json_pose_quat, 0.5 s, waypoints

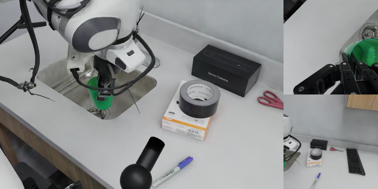R 399 124 261, -5 25 -97, 72 68 14, 4. Camera -78 -388 855, 60 47 -65, 61 -79 0
{"arm": {"position": [0.399, 0.124, 0.261], "rotation": [0.071, -0.384, -0.914, -0.108], "gripper": 0.004}}

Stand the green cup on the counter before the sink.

{"arm": {"position": [0.325, 0.143, 0.250], "rotation": [0.081, -0.321, -0.938, -0.105], "gripper": 0.000}}
